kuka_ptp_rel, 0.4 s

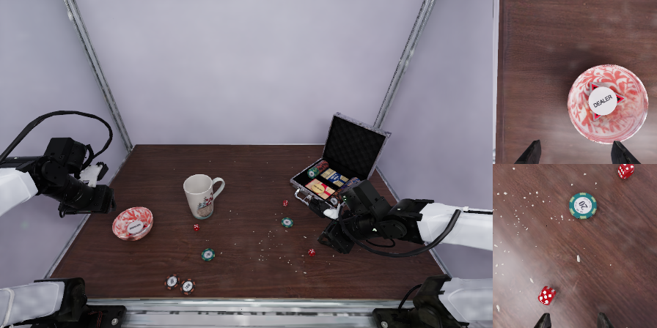R joints 39 65 29 -21 -4 -8, 205 -217 72, 37 40 -84, 75 -66 2, 39. L joints 2 60 49 -55 0 0, 238 409 151, 41 1 -91, 4 -100 0, 57. Camera -178 6 652, 77 1 -63, 1 -100 0

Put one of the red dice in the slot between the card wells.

R: PTP_REL {A1 4.44, A2 0.10, A3 -2.88, A4 1.72, A5 0.92, A6 0.91}
R: GRIP(38.3)
L: GRIP(56.4)
